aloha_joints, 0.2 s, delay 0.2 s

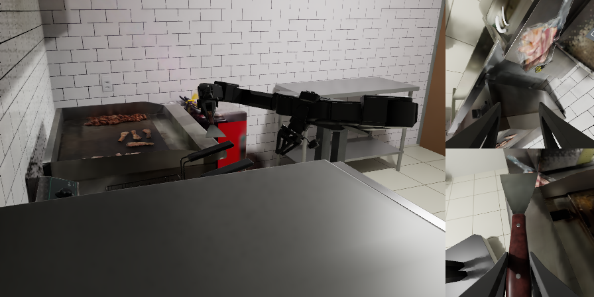R joints -93 79 79 -95 -108 38 59, 523 -325 503, 40 68 -61, 84 -54 -6, 24. L joints 119 -47 -108 101 -96 21 59, 592 168 488, 47 -25 -85, 88 26 40, 44. Torso joints 100. Base. Camera 1650 1047 995, -62 -71 -34, -75 66 0
[2.071, -0.823, -1.879, 1.757, -1.673, 0.364, 1.027, 0.44, -1.629, 1.375, 1.384, -1.651, -1.882, 0.668, 1.024, 0.24, 0.100, 0.000, 0.000, 0.000]

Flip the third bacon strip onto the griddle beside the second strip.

[2.071, -0.823, -1.879, 1.757, -1.673, 0.364, 1.027, 0.45, -1.629, 1.375, 1.384, -1.651, -1.882, 0.668, 1.024, 0.00, 0.100, -0.013, 0.015, 0.031]
